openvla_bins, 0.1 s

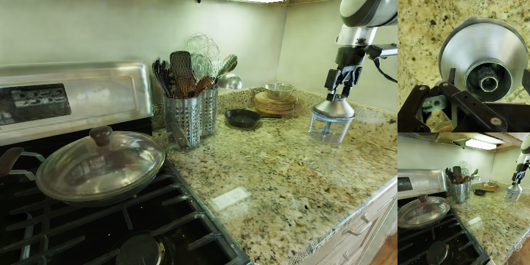R 478 -117 697, 1 90 44, -88 21 -42, 81. Camera 366, 0 -89 -45

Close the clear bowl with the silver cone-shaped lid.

128 118 123 129 128 128 255
